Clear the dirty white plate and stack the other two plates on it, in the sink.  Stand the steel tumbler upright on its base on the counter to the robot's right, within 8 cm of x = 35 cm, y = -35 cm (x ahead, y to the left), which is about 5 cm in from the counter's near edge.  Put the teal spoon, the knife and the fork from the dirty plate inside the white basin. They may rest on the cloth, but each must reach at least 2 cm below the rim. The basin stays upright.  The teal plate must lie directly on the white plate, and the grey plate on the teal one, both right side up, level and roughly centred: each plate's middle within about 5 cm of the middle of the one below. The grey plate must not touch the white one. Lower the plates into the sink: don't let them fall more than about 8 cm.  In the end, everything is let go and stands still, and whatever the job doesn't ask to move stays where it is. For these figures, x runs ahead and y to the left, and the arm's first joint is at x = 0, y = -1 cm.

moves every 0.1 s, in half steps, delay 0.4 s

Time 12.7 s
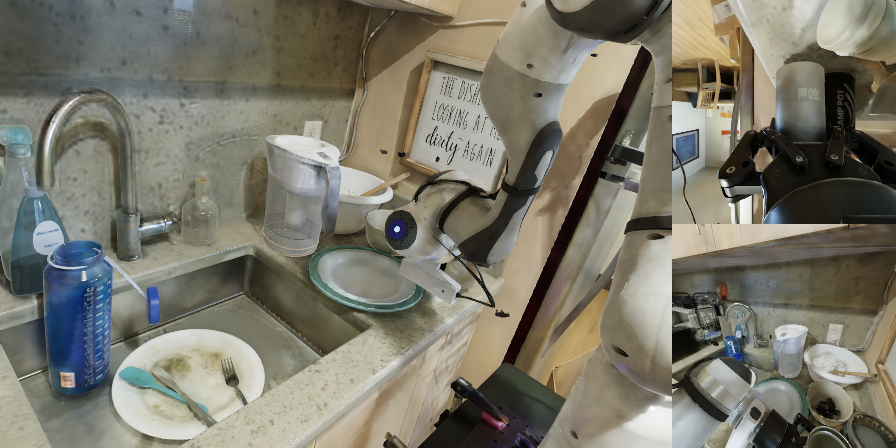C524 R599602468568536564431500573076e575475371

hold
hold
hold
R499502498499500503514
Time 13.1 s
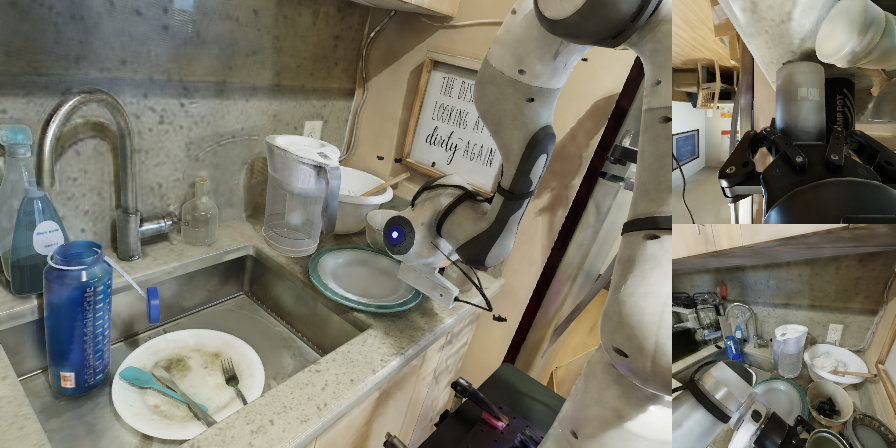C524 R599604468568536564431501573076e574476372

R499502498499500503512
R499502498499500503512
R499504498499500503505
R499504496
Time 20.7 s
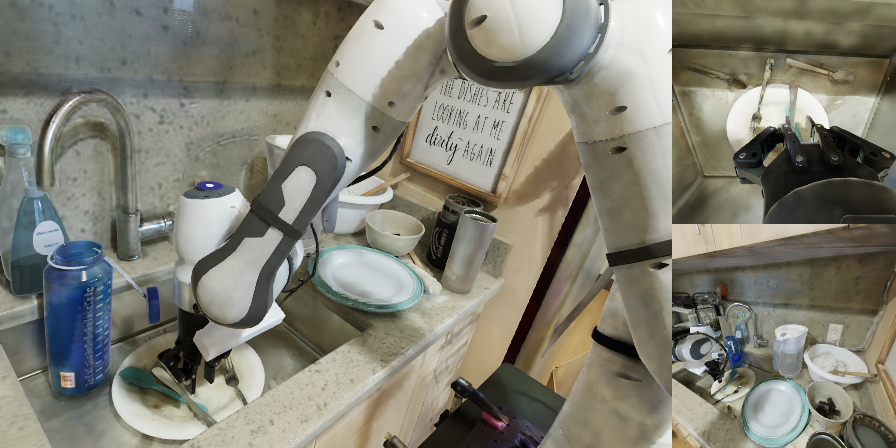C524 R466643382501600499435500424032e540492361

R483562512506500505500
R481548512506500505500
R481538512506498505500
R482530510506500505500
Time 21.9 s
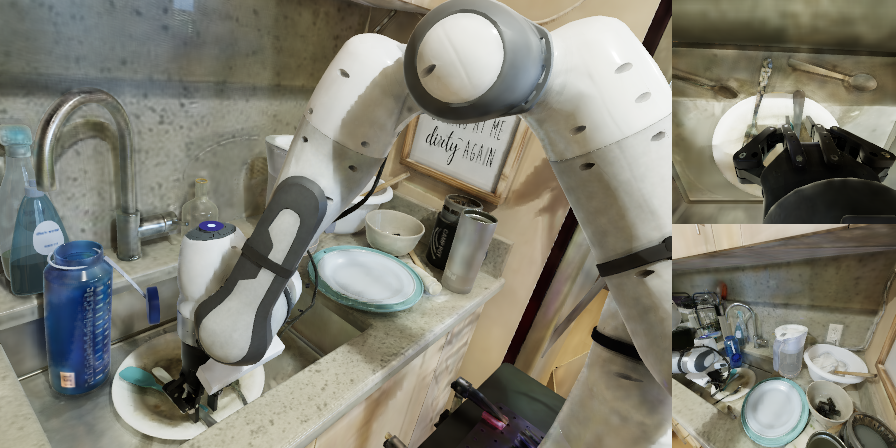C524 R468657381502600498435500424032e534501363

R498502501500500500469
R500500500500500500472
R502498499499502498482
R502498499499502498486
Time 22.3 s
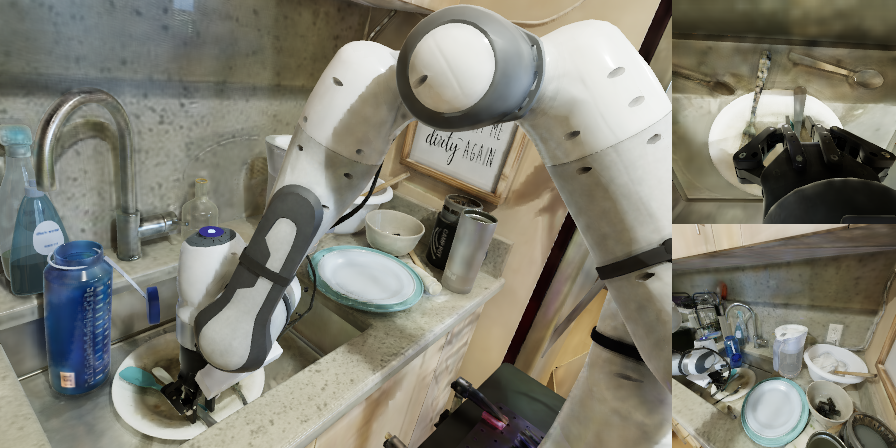C524 R466659382500600500435500424030e532503362

R502498499499500498486
R502498499499500498486
hold
hold
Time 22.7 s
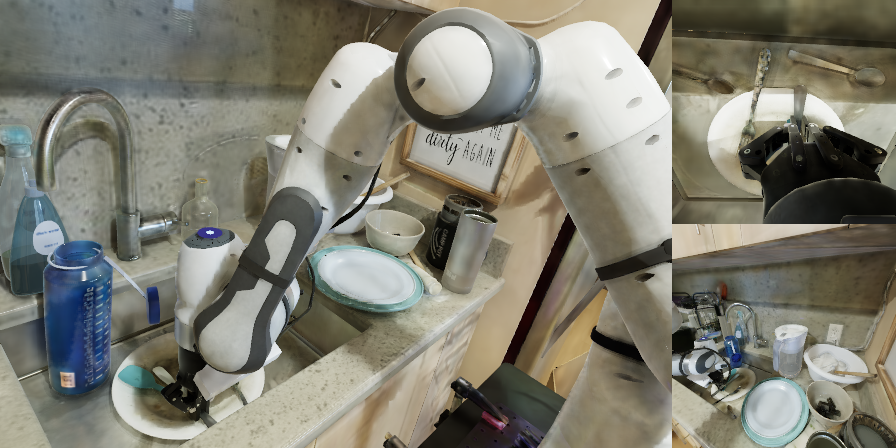C524 R466660382500600500435500424014e532503362

hold
hold
hold
hold
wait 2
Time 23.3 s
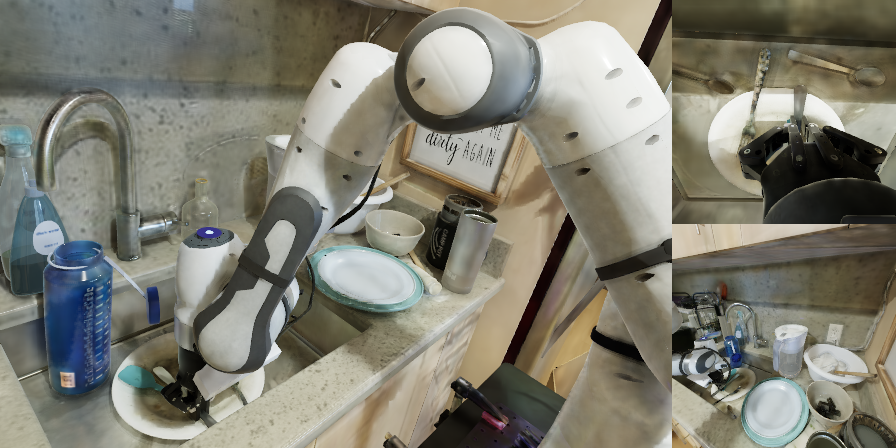C524 R466660382500600500435501424014e532503362

R502486499
R502472499
R509446508
R517422515501502502490
R535396531501504504490
R555380541501504504490
R576360555503506503490
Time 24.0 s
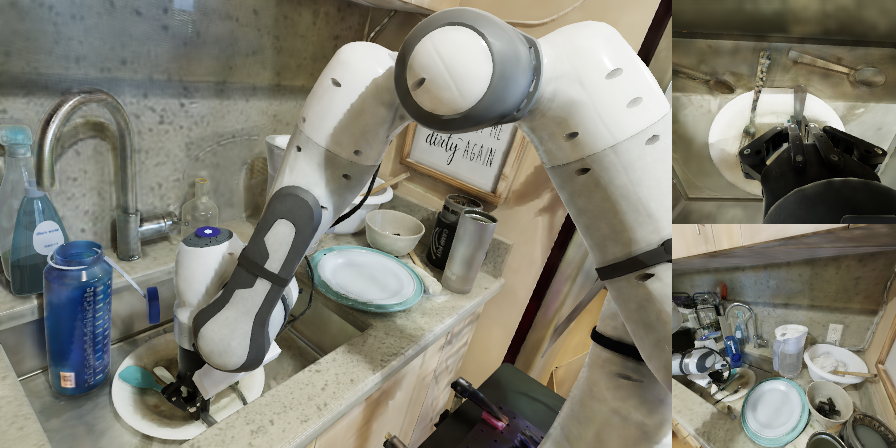C524 R466659382501600500435501424014e533503362

R590346564504506505490
R593330567504506505490
R592320565504506505490
R586312561504506505490
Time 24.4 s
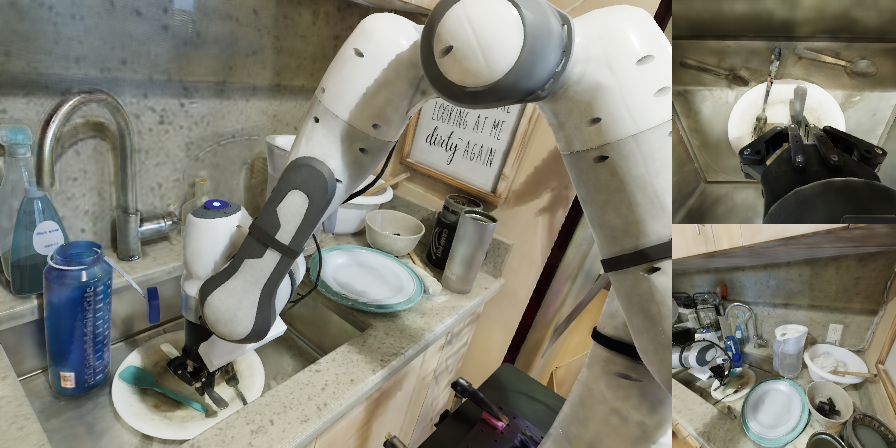C524 R467648388500600502432501426014e539495362

R578306555504506507490
R573304550504506507490
R568304550504506507490
R564304549502506508490
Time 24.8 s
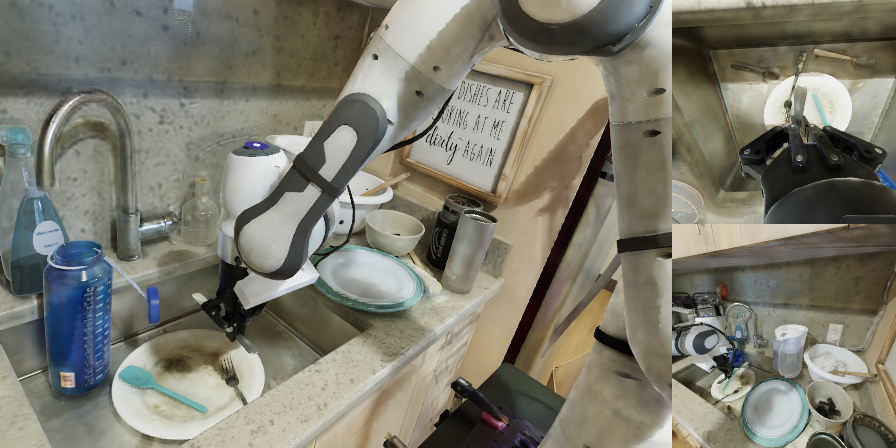C524 R477626401498600505428502430014e553481360

R559308548503506510490
R562314556503506510490
R560320565503506510490
R572340582503506510490
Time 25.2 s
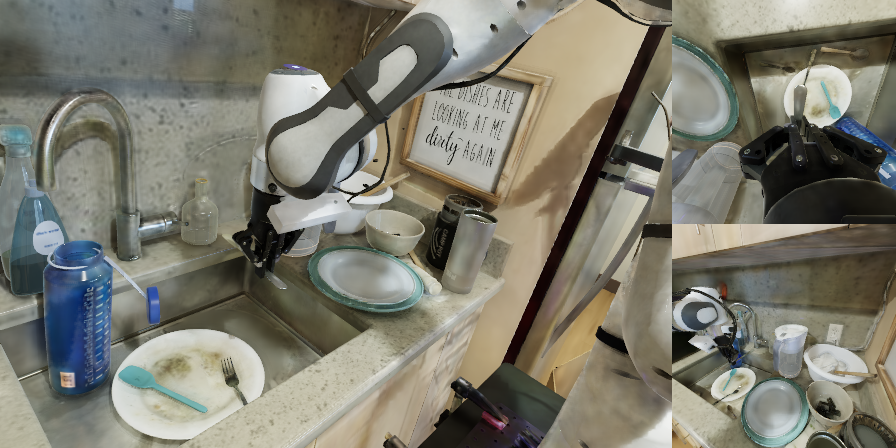C524 R485598412497600509424504435014e571470353

R581358598504506511490
R596396616504506511490
R606428628504506511490
R612470634503506510490
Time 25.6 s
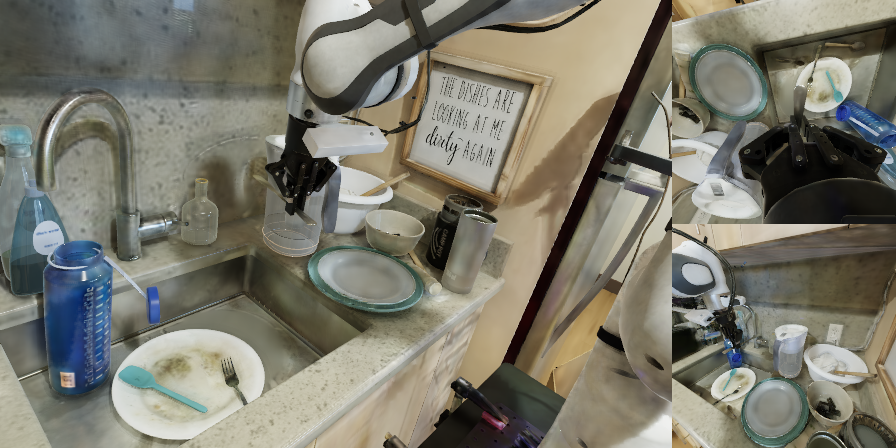C524 R494571423495599513420504440014e585465344

R615498638503506510490
R611522639503504510490
R604536648506504511490
R591548660508504512490
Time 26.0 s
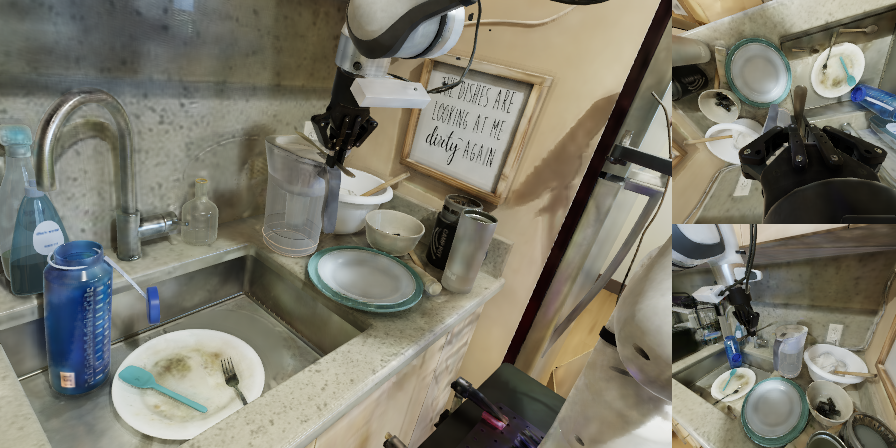C524 R510554442493598518416504446014e592464342

R581556669510506512490
R557564679504504507490
R536570686499500503490
R495576690491496497490
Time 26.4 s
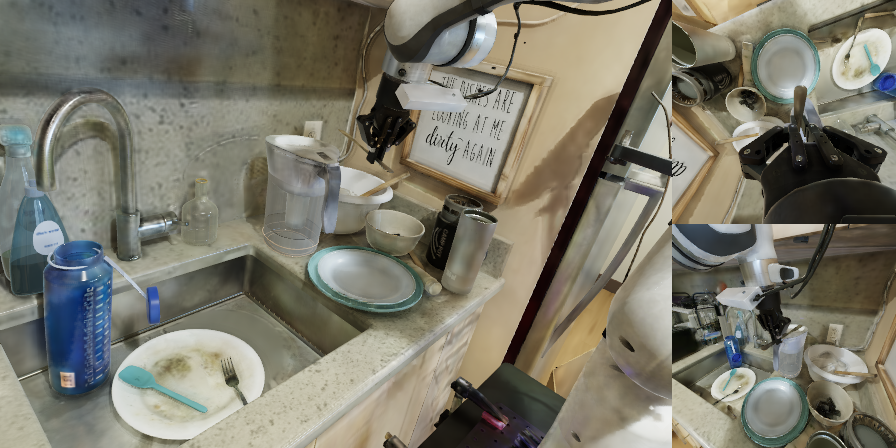C524 R531556462492598519413502451014e592465347

R464582692485494492490
R439582677482492489490
R422580665480492490490
R424570644483490493490
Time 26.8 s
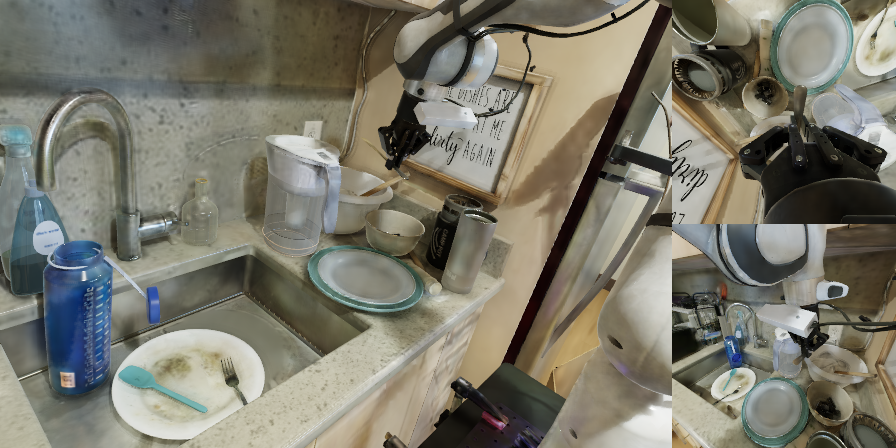C524 R543564483490597520410500455014e585469361

R428554630489492497490
R439524612496492501490
R448508588499494503490
R462500558499494504490
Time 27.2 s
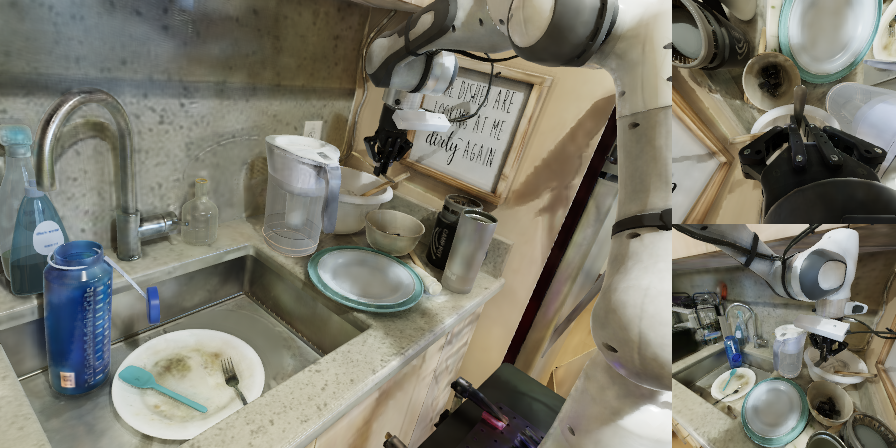C524 R539577503497600509411501455014e572485383

R470500539500496506490
R474500525501498508490
R476500518501498508490
R479498513501498508490
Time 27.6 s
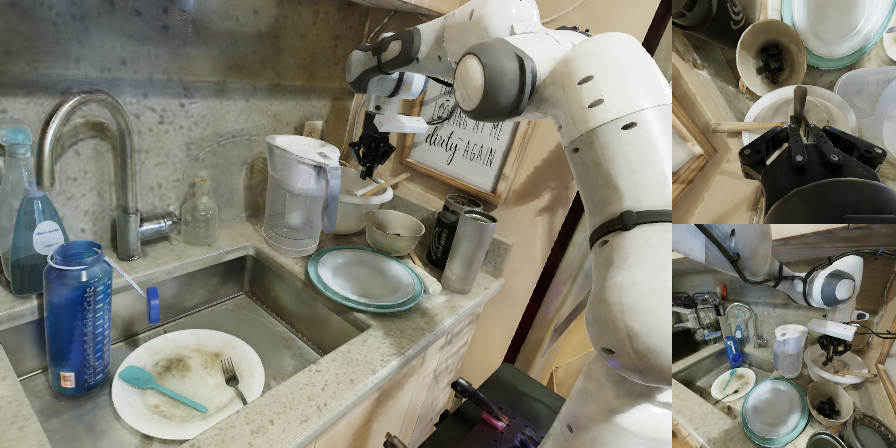C524 R534583516501600504412503453014e567502397

R478498509501498508490
R483500507502498506490
R489502506
R495502504
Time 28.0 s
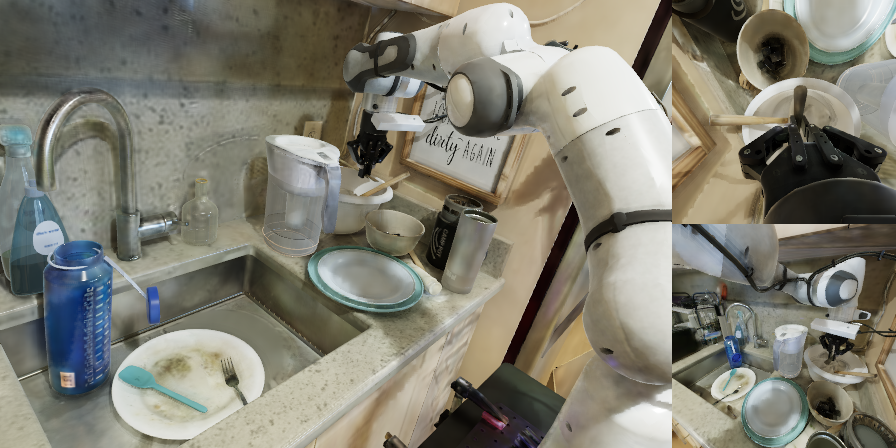C524 R533583519501600504412502453014e567507401

hold
hold
hold
hold
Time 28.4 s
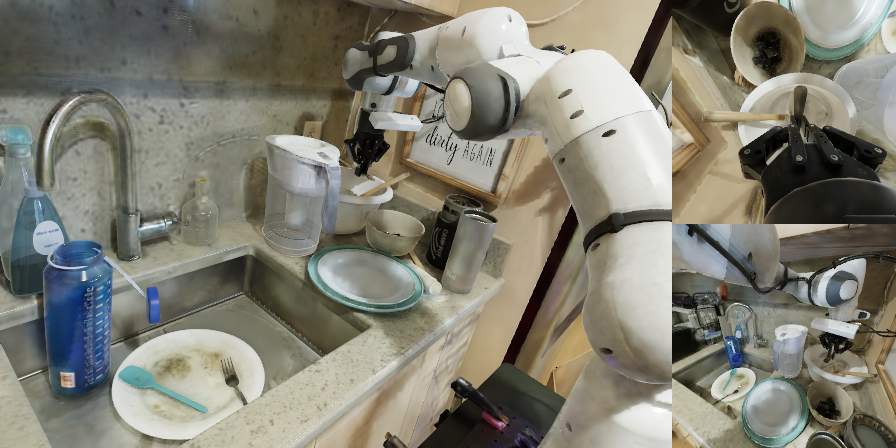C524 R530582520498600504412500453014e567509402

hold
hold
hold
R495510506
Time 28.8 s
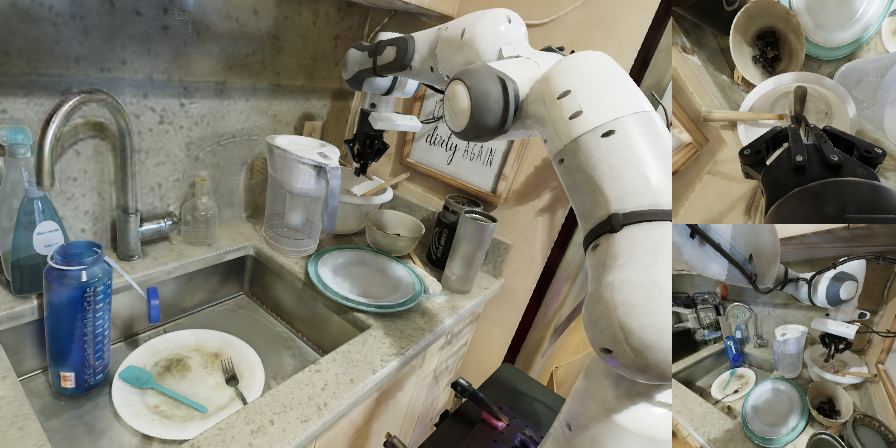C524 R530583520498600504412500453014e567509402

R493522511
R484544522505500503490
R479562532508500504490
R479570532507500502490
R483568526
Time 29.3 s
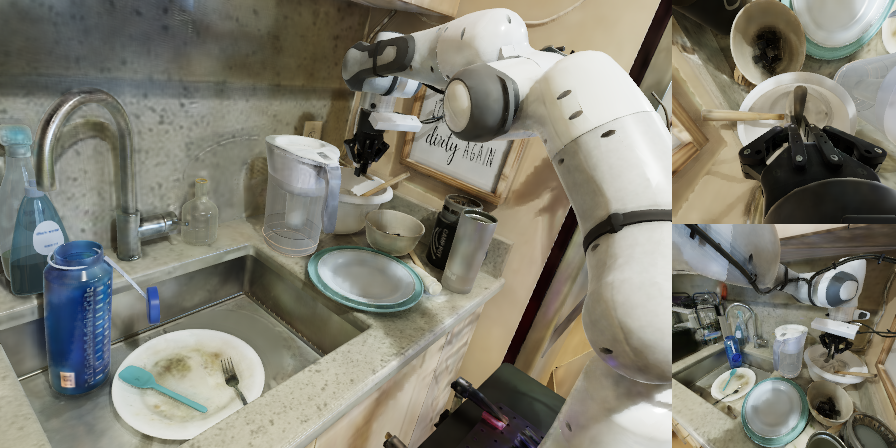C524 R530583520498600504412500452014e566509402

R490554520
R492542515
R495522512
R496510508
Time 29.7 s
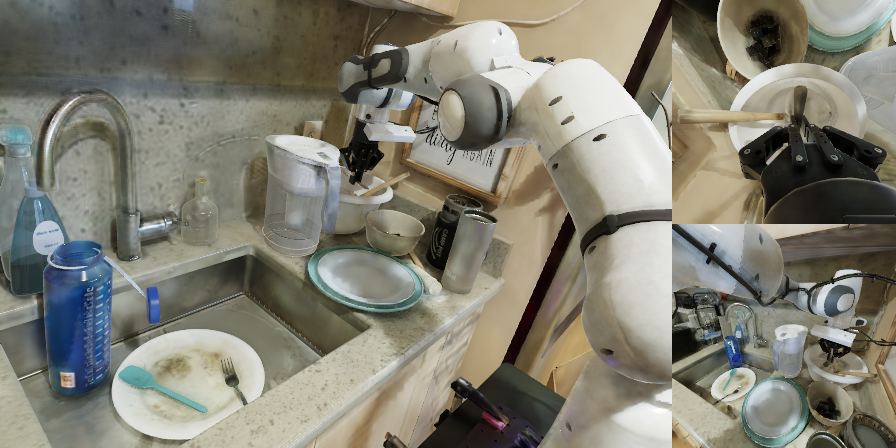C524 R528591522497600506412500452014e566513403

R496500508
R495500506
R495500506501500502519
R497502505501500502519
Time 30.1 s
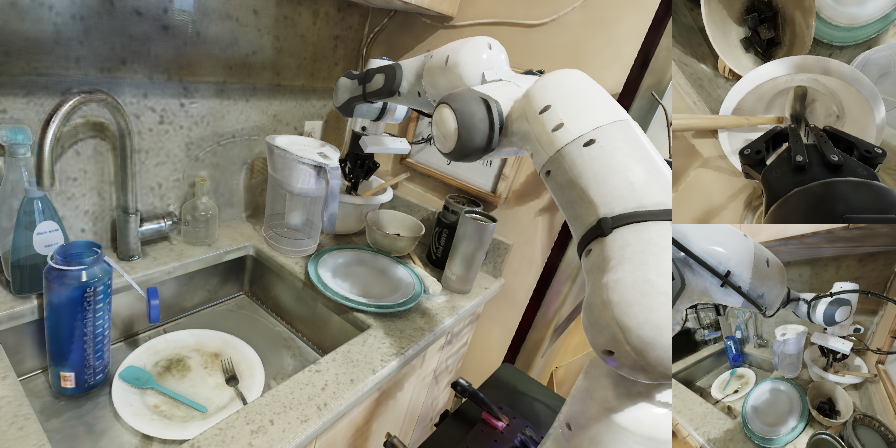C524 R527597524497600506412500452014e565517405

R497502505501500502519
R499504503500500500510
hold
hold
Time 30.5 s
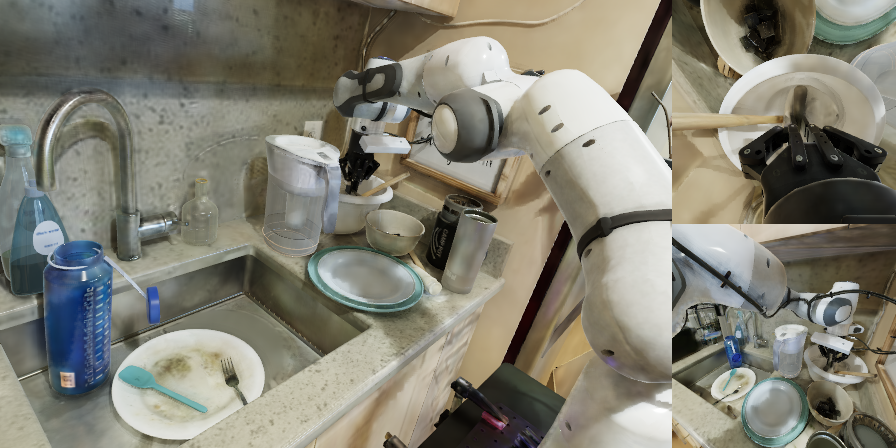C524 R527597524496600507412500452019e565518405

hold
hold
hold
hold
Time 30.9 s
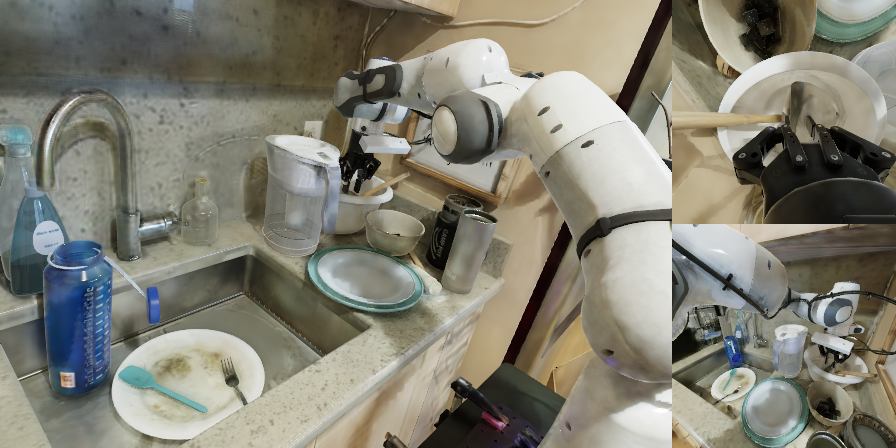C524 R527597525496600507412500452033e565518405

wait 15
R501486497
R501474497
R501440497
R503412497
R519396467502502499500
R533392437503502501500
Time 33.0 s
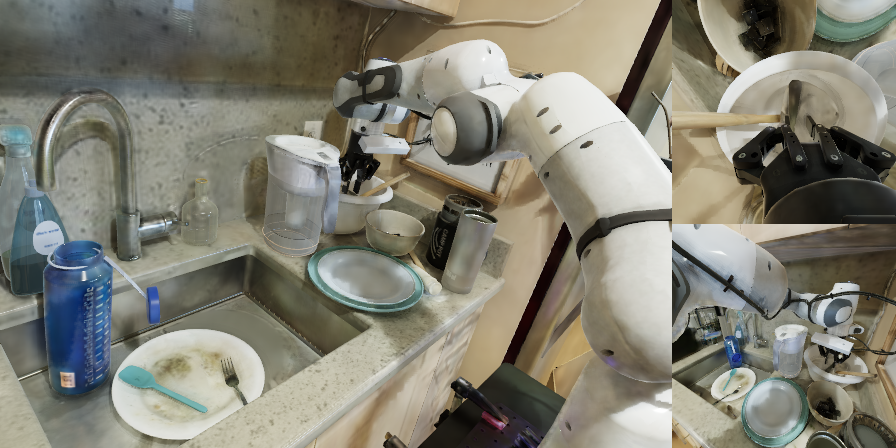C524 R526597525496600507413500452033e565518406

R551420396502500499500
R549452390
R558478353502496499500
R550502373
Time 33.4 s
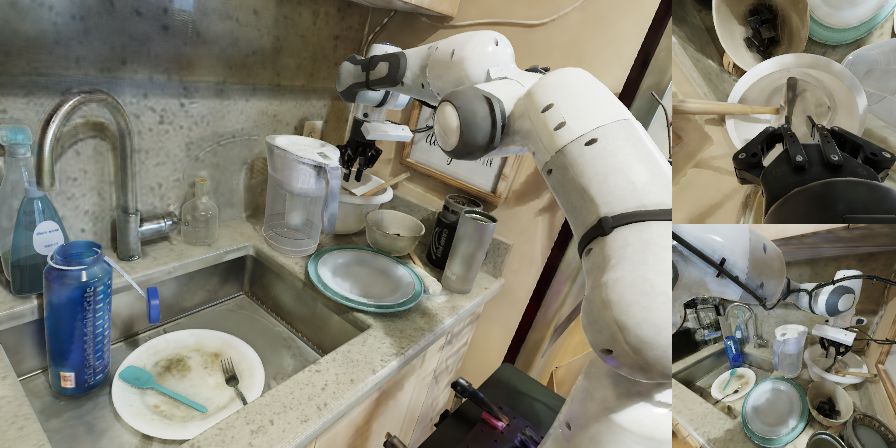C524 R526587524495600508413499451033e566514404

R554508346504494501500
R556504321505494503500
R539502292505490503500
R520496271505488503500
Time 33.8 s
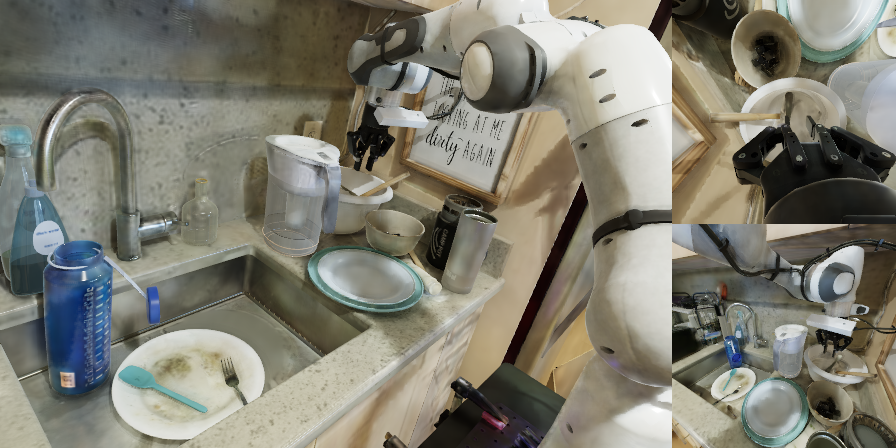C524 R531577514495599509412500452033e568496393

R486498265503484501500
R460502269503482501500
R433508284500482500500
R417512300500484500500
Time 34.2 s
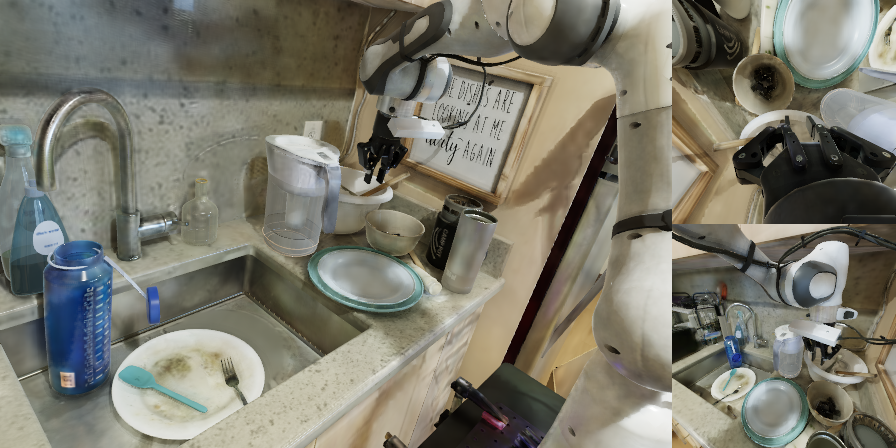C524 R537579494495599509413500450033e573480378

R405516318502484499500
R399520333502484499500
R392524345504480499500
R387526355504476501500
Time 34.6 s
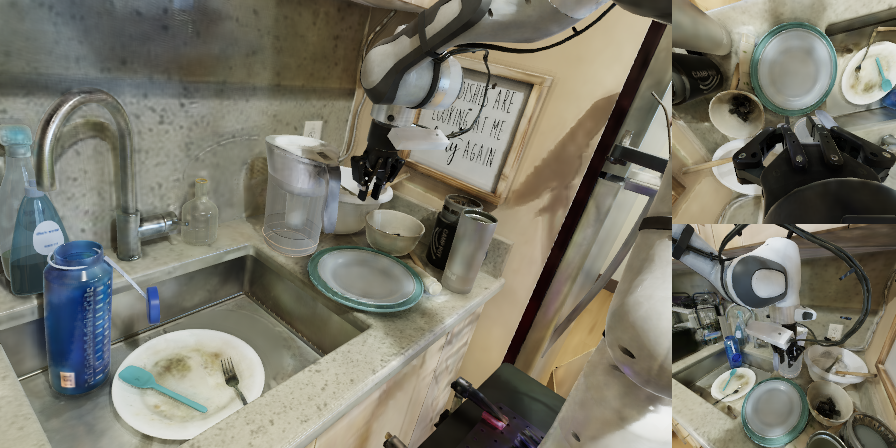C524 R529580463495600506418499442033e581469360

R380530366505472503500
R374532374506470505500
R368536382508468504500
R360542391506468505500
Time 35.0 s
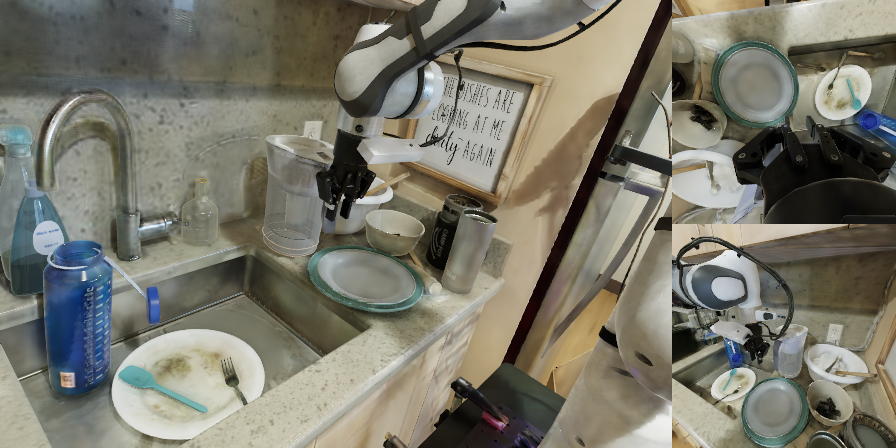C524 R512583438496600503425499434033e582467352

R356550397506466505500
R350554403506466505500
R348570410506462505500
R347584414506460505500
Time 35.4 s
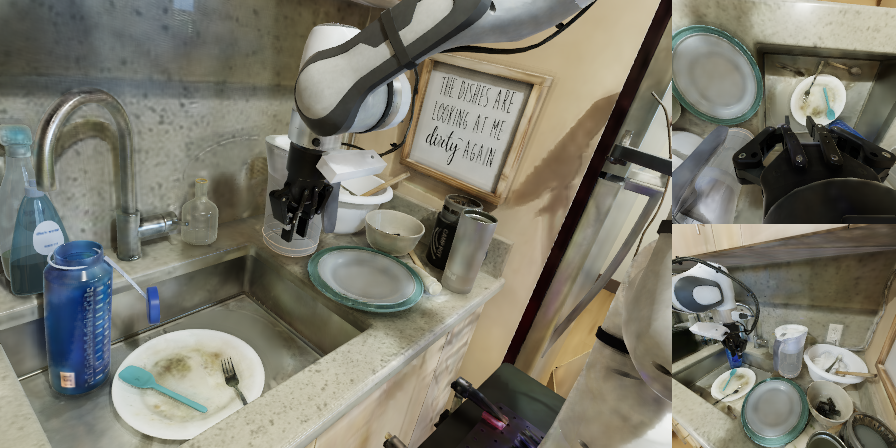C524 R492587417495600503438499422033e578467349

R365612432505468503500
R380634446503476503500
R409658472503484503500
R432674492503490503500
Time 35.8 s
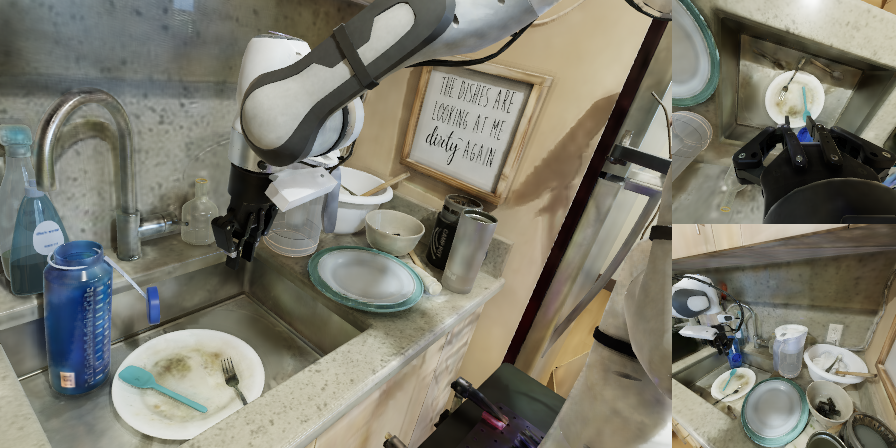C524 R472594400492600503454499411033e568471350

R453670504503494503500
R466658511503496503500
R472630511503496503500
R475606512505496503500
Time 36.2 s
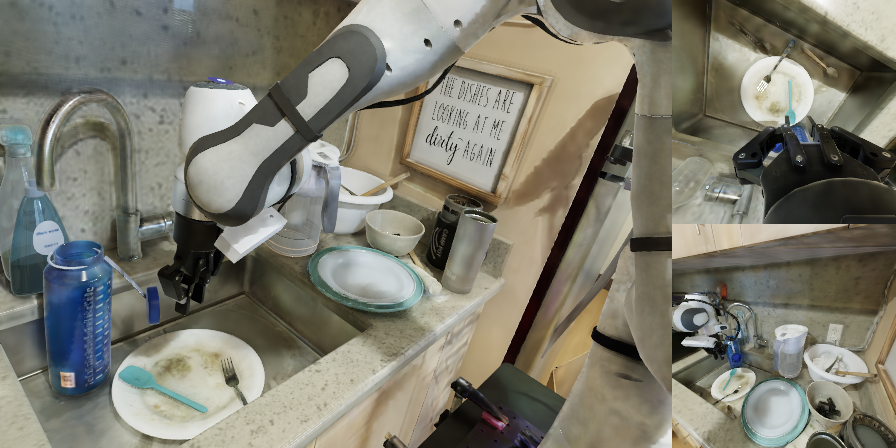C524 R457612389492600502465499406033e553479354

R476574512506496505500
R478552511506496505500
R482528510506498505500
R486514509506498505500
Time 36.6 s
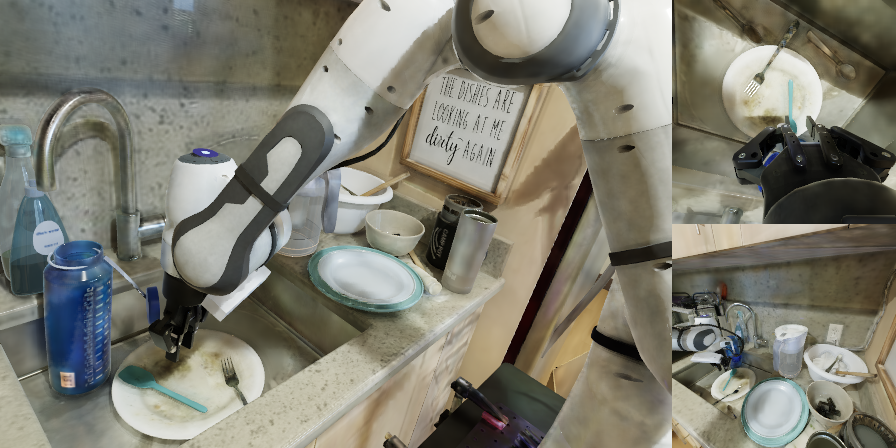C524 R454637389492600501467499406033e540492360

R488504508504498505500
R490502507
R491502505
R493502504
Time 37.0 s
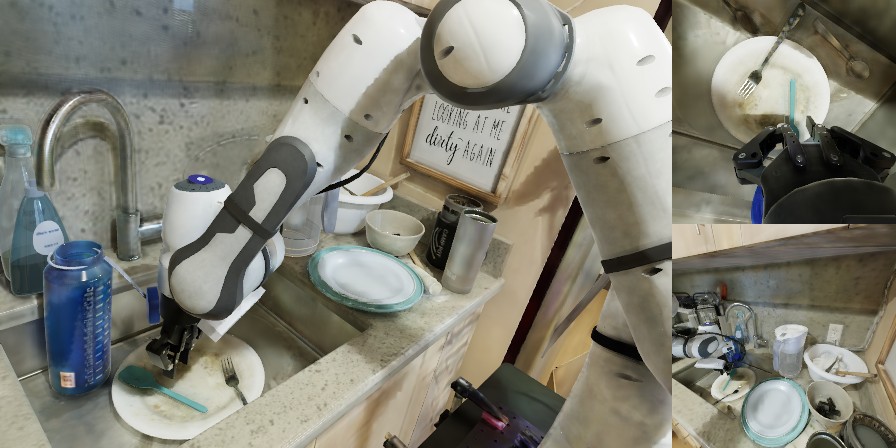C524 R453643390492600502467499405033e536497361

R495504504
R499504503
hold
hold
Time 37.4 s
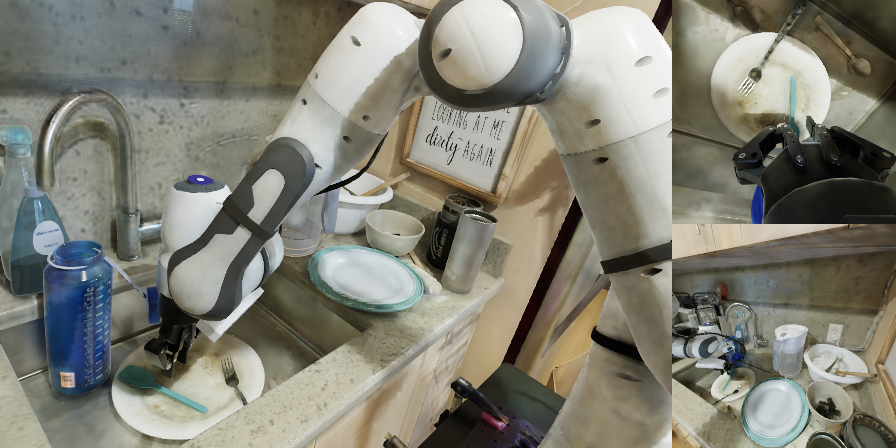C524 R452643390491600502468499405033e536498362

hold
hold
hold
R500510500503500497500
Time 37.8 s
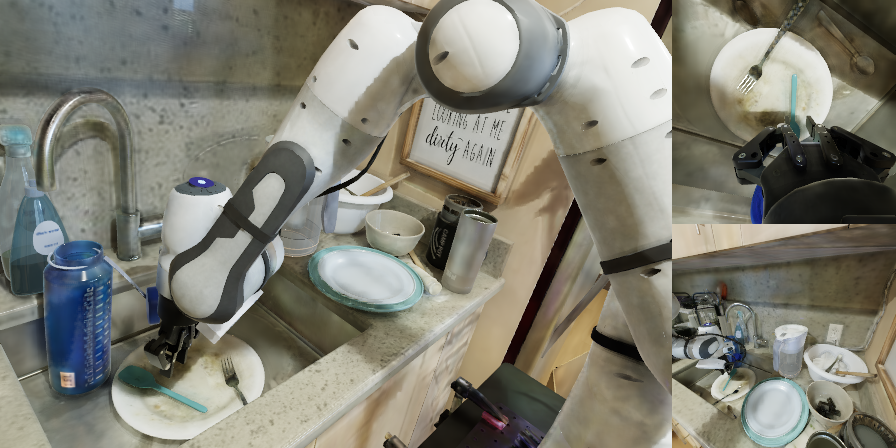C524 R451644391490599503468500405033e535498361

R499524498507498496500
R496550499511498494500
R489572499513498496500
R486580502510500497500
R485580505
R484564509
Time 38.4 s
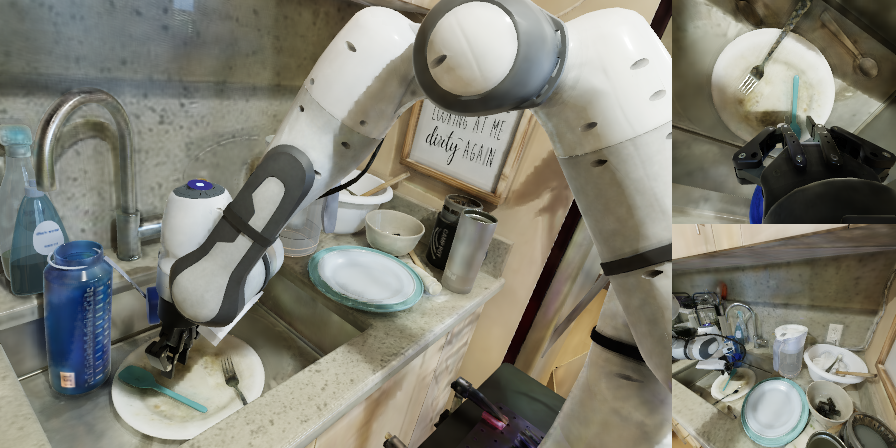C524 R452645391491599505470502405033e534499361

R485546513
R485532513
R486524509
R489514506
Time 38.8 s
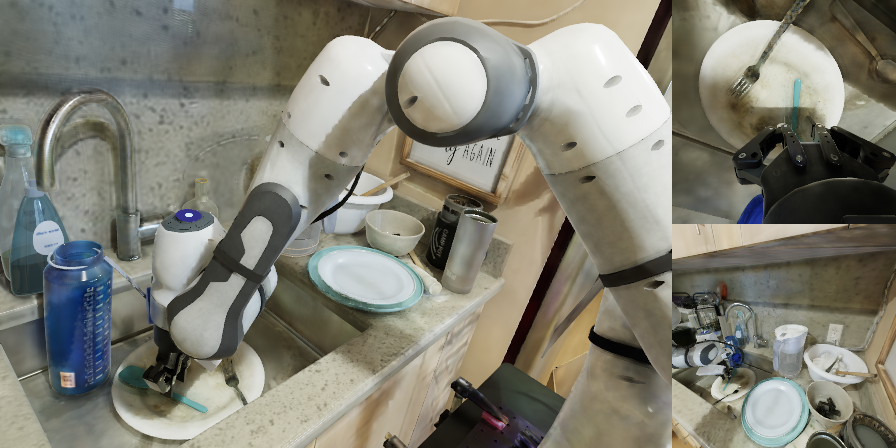C524 R452655390493599509472507404033e529505358

R491510505
R493506504
R495504504
R494502502
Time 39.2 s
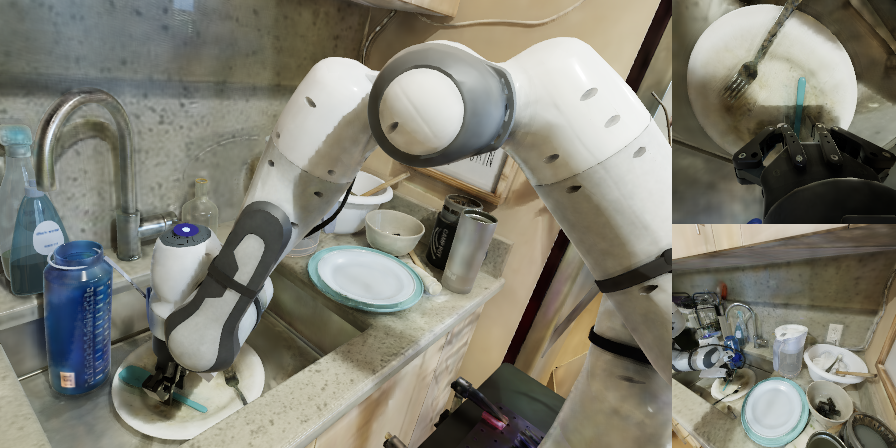C524 R451660391493599510472507404033e527510359

R494502502
R496502501
hold
R500502500500502500468
R500502500500500500467
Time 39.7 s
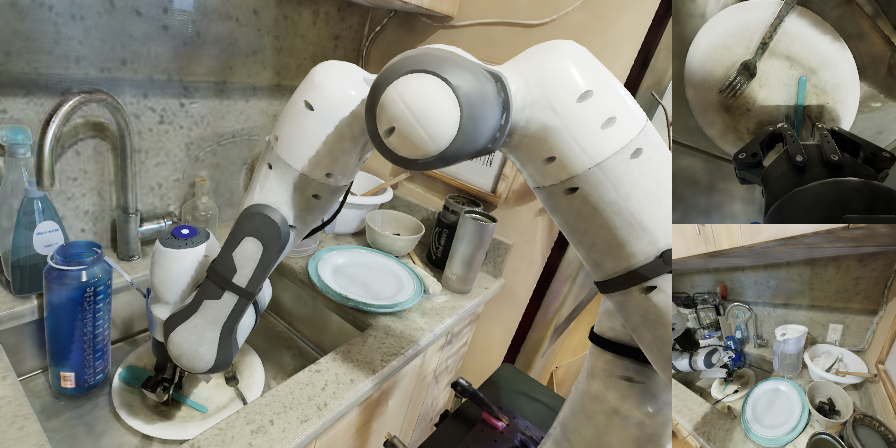C524 R450661391493599510471507404033e526511359

R502502499500500500471
R502502499500500500481
R502502499500500500484
R502502499500500500484
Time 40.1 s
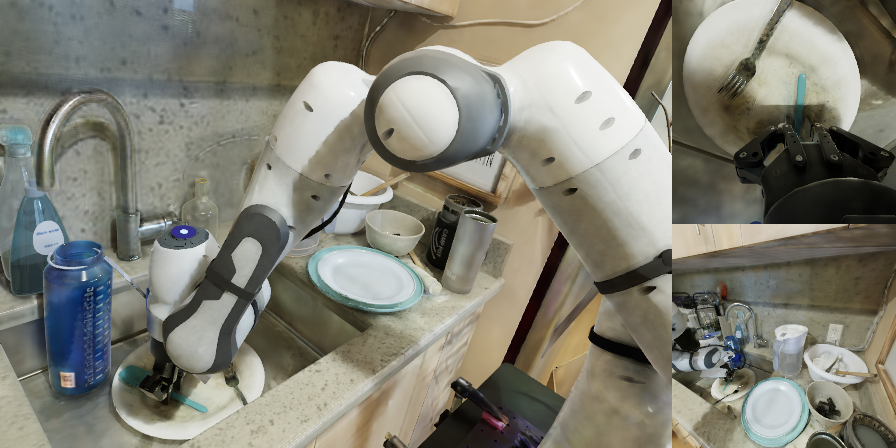C524 R450661391492599510470507405020e526511359

R502502499500500500484
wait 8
R506490498
R510478497
R529462499500504500490
R549444501501508502490
R578428507501514502490
R597414509501518504490
R609398514499522504490
